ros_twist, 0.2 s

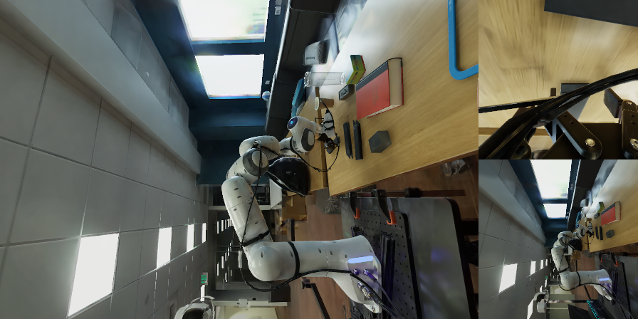R 528 464 22, -12 56 -82, -98 -20 0, 66. Camera 193 -828 516, 18 98 4, 0 4 -100

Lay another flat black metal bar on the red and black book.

twist: {linear: {x: 0.002, y: -0.031, z: 0.208}, angular: {x: -0.03, y: 0.00, z: -0.06}}
gripper: {position: 0.066}
